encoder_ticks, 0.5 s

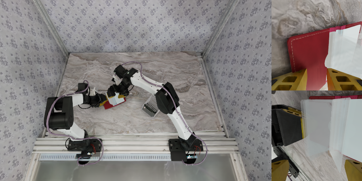R joints 47 133 116 -55 -34 28, 286 137 87, -24 57 -79, 32 -72 -61, 70. L joints 2 92 35 -14 42 -28, 287 209 21, 29 -65 -70, 28 -65 71, 22. Camera -167 -1 955, 50 0 -87, 0 -100 0
2577,3564,3367,1421,1662,2372,70,2072,3091,2452,1892,2531,1731,22

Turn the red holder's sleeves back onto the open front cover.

2589,3604,3413,1432,1644,2395,65,2109,3016,2487,1741,2524,1777,22
